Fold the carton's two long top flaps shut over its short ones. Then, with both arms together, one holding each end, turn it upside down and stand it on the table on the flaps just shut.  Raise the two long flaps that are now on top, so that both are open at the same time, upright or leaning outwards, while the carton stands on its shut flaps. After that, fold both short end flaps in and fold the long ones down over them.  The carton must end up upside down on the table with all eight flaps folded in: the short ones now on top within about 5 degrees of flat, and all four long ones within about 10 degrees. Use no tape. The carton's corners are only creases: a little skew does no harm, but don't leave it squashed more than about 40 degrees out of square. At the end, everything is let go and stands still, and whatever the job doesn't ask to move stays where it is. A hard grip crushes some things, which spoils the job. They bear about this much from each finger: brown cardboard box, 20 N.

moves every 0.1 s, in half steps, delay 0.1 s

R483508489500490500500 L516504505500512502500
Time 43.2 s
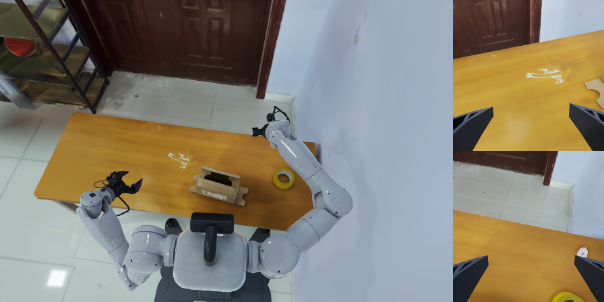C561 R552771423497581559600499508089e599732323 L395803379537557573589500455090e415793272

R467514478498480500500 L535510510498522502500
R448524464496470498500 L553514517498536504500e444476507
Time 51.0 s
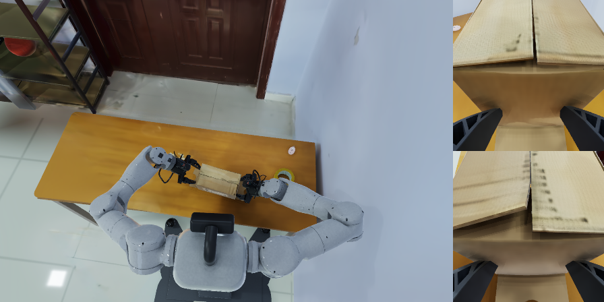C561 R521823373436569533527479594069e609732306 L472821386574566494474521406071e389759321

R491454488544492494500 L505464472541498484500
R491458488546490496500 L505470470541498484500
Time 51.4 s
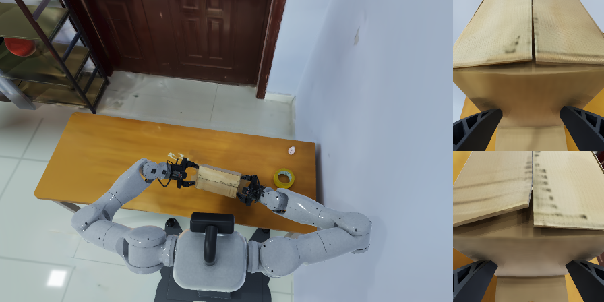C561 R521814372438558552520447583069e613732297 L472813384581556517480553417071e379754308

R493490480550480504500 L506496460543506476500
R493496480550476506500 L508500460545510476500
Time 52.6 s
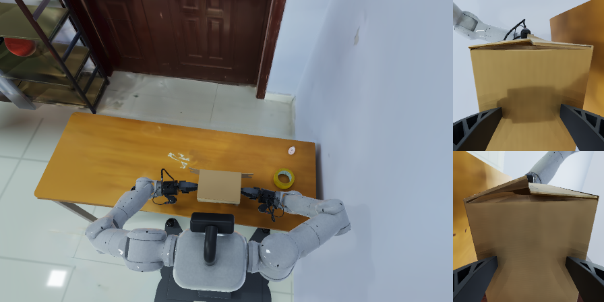C561 R523813366402498519498402479069e602746316 L472813369600500503500598521071e387770304

R490496502557464483500 L512492497558532507500
R490494504555466481500 L512490501559530511500
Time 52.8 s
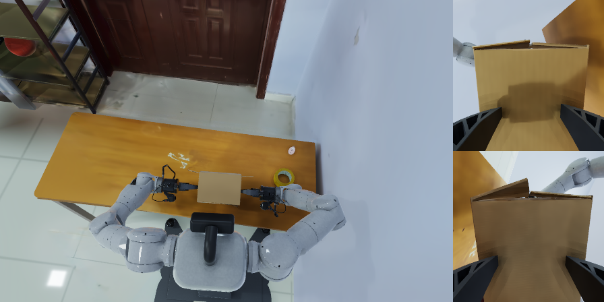C561 R523813365400502505496409459069e599746320 L472814368600503491501591541071e389770308

R490496504553470479500 L512492503557526513500
R490500504553476479500 L512496503557524511500
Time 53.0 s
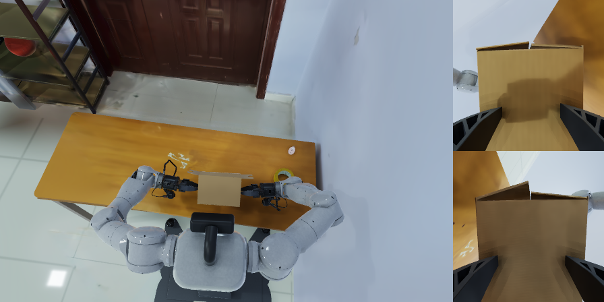C561 R523814365401510494495419441069e598744323 L472814368598511483501581559071e390769312

R490510504553480479500e502478502 L510506502555522511500e493474522
R488518501549482480500e504482500 L508514502553518513500e489474515
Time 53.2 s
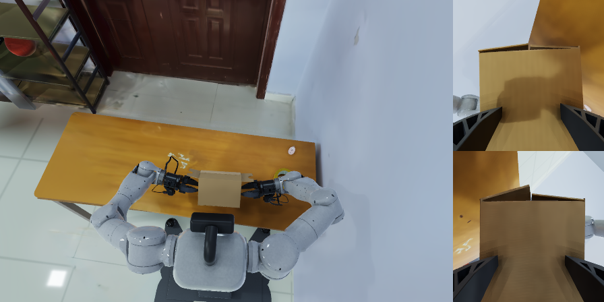C561 R523815365403521489494433426069e597741324 L472815368596520478503567574071e390767315

R488522505547490484500 L508526500551512514500
R490528502547492486500 L508532500549510510500
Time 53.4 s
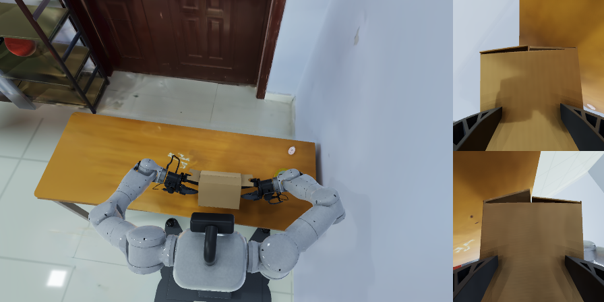C561 R523819366406531488494448415069e598740324 L472818369593530478503552586071e389765316

R490538496544494490500 L510538494544508506500
R490538498542496492500 L510542494542504504500
